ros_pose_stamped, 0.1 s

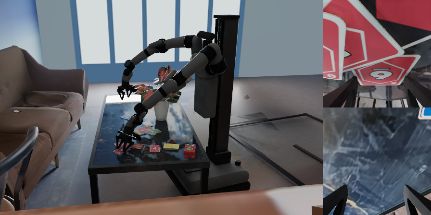R 430 -436 113, 3 -9 -100, 85 53 -2, 66. L 612 187 14, 47 21 -86, -42 91 -1, 53. Camera 924 1693 820, -33 -88 -34, -94 35 0
right_pose: {position: {x: 0.4303, y: -0.4363, z: 0.1127}, orientation: {x: 0.483, y: 0.874, z: -0.032, w: 0.035}}
right_gripper: {position: 0.0662}
left_pose: {position: {x: 0.6119, y: 0.1872, z: 0.0142}, orientation: {x: -0.206, y: 0.941, z: 0.052, w: 0.264}}
left_gripper: {position: 0.0534}

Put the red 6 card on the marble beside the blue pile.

right_gripper: {position: 0.0680}
left_pose: {position: {x: 0.6113, y: 0.1950, z: 0.0182}, orientation: {x: -0.203, y: 0.942, z: 0.052, w: 0.263}}
left_gripper: {position: 0.0496}
